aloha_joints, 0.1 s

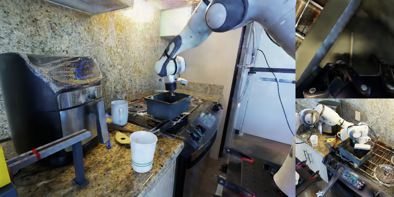R joints -4 43 -28 -93 12 126 -66, 570 -340 26, -15 -8 -98, -50 86 0, 51. Camera 205 535 319, 53 -81 -25, -83 -55 3
[-0.078, 0.747, -0.497, -1.627, 0.214, 2.197, -1.155, 0.59]

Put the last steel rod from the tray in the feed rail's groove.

[-0.078, 0.747, -0.497, -1.627, 0.214, 2.196, -1.155, 0.54]
